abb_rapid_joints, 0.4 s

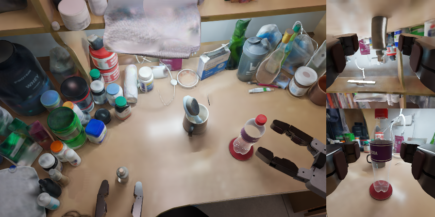R joints -30 52 65 92 -88 -132 -23, 339 -332 182, 69 72 -6, 72 -69 -3, 101. L joints 135 78 123 95 -44 39 53, 285 161 60, 95 -15 -26, 19 97 12, 100. Camera 71 50 991, 46 -7 -88, -15 -99 0
T_ROB_R: MoveAbsJ [-29.6,52.1,64.6,92.4,-88.1,-132.0,-23.5], vmax, fine, tool0;
T_ROB_R: g_MoveTo 100.7;
T_ROB_L: MoveAbsJ [135.3,77.7,123.4,95.2,-44.3,39.1,52.5], vmax, fine, tool0;
T_ROB_L: g_MoveTo 99.7;

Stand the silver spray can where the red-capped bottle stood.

T_ROB_R: g_MoveTo 100.6;
T_ROB_L: MoveAbsJ [135.8,77.5,123.5,95.4,-44.4,39.5,52.7], vmax, fine, tool0;
T_ROB_L: g_MoveTo 99.0;
